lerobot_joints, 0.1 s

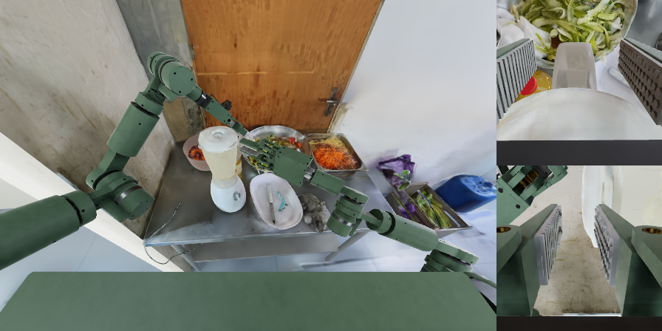R joints 133 -71 22 107 -4 -24 -40, 542 10 433, 58 82 -3, -1 -2 -100, 24. L joints -150 -108 124 -74 -26 92 -1, 682 39 402, 41 -46 -79, -76 -65 -1, 60. Torso joints 357. Base. Head 0 48. Camera 113 -1 804, 68 0 -74, 0 -100 0
{"right_j1.pos": 133.1, "right_j2.pos": -70.6, "right_j3.pos": 22.2, "right_j4.pos": 107.3, "right_j5.pos": -4.0, "right_j6.pos": -24.0, "right_j7.pos": -39.9, "right_grip.pos": 28, "left_j1.pos": -149.8, "left_j2.pos": -108.1, "left_j3.pos": 124.0, "left_j4.pos": -74.1, "left_j5.pos": -26.0, "left_j6.pos": 91.9, "left_j7.pos": -1.1, "left_grip.pos": 71, "t1.pos": 356.8, "forward.pos": 0.0, "left.pos": 0.0, "turn_left.pos": 0.0, "pan.pos": 0.0, "tilt.pos": 48.0}

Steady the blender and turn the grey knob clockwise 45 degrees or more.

{"right_j1.pos": 133.1, "right_j2.pos": -70.6, "right_j3.pos": 22.2, "right_j4.pos": 107.3, "right_j5.pos": -4.0, "right_j6.pos": -24.0, "right_j7.pos": -39.9, "right_grip.pos": 31, "left_j1.pos": -150.2, "left_j2.pos": -108.1, "left_j3.pos": 123.7, "left_j4.pos": -72.7, "left_j5.pos": -26.8, "left_j6.pos": 91.3, "left_j7.pos": -0.5, "left_grip.pos": 73, "t1.pos": 356.8, "forward.pos": 0.1, "left.pos": 0.0, "turn_left.pos": 0.0, "pan.pos": 0.0, "tilt.pos": 47.9}
